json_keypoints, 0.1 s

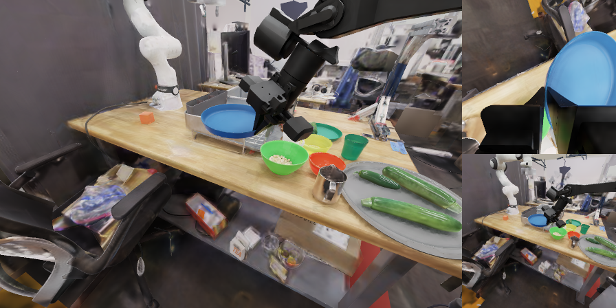R 395 399 203, 25 37 -89, 79 45 41, 1. Camera 12 525 390, 83 -13 -54, -15 -99 1
{"arm": {"points": [365.0, 354.8, 310.4, 387.1, 394.5, 198.8, 403.6, 403.9, 207.4]}}

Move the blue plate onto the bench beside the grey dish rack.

{"arm": {"points": [359.3, 361.5, 311.4, 382.2, 401.8, 200.2, 397.9, 411.0, 208.6]}}
